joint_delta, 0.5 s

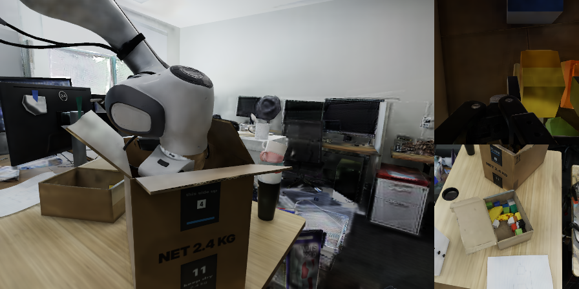R joints -21 17 -12 -129 40 138 62, 480 -240 97, 20 30 -93, 82 -58 -1, 44. Camera 136 -593 382, 80 57 -20, 59 -81 5

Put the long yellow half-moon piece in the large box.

R510428493474416497473501
